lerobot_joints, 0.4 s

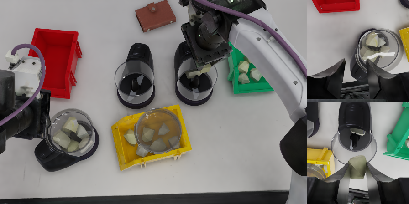R joints 28 117 112 -69 2 7, 374 -108 154, 26 10 -96, 35 -94 0, 29. L joints -11 55 52 -49 0 -1, 231 263 171, 57 -10 -81, -18 -98 0, 40. Camera -1 13 868, 36 0 -93, -1 -100 0
{"right_j1.pos": 27.7, "right_j2.pos": 117.2, "right_j3.pos": 111.8, "right_j4.pos": -69.4, "right_j5.pos": 2.0, "right_j6.pos": 6.9, "right_grip.pos": 34, "left_j1.pos": -11.3, "left_j2.pos": 55.1, "left_j3.pos": 52.2, "left_j4.pos": -49.4, "left_j5.pos": 0.0, "left_j6.pos": -0.8, "left_grip.pos": 47}

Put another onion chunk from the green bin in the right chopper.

{"right_j1.pos": 28.4, "right_j2.pos": 119.1, "right_j3.pos": 112.4, "right_j4.pos": -73.9, "right_j5.pos": 0.2, "right_j6.pos": 8.2, "right_grip.pos": 29, "left_j1.pos": -11.3, "left_j2.pos": 55.1, "left_j3.pos": 52.2, "left_j4.pos": -49.4, "left_j5.pos": 0.0, "left_j6.pos": -0.8, "left_grip.pos": 47}
